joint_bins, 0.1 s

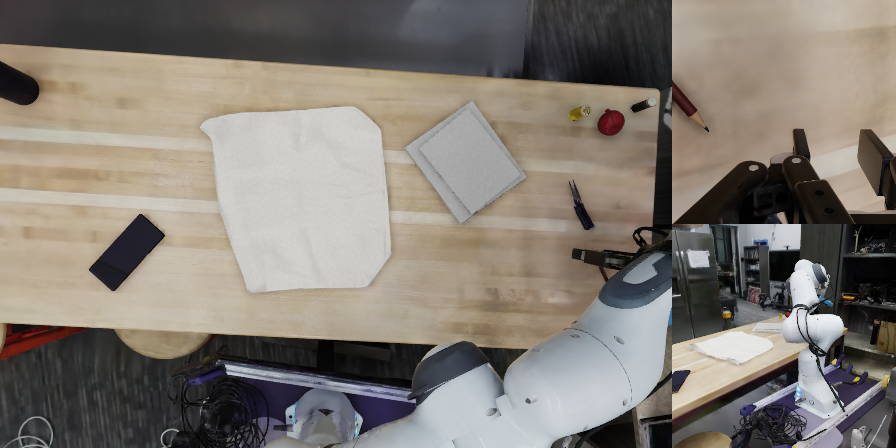R joints -30 49 -38 -67 42 86 -69, 459 -488 64, 3 40 -92, -3 92 40, 36. Camera 456 54 939, 0 -3 -100, 12 -99 3

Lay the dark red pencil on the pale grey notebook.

129 127 126 124 123 136 116 104
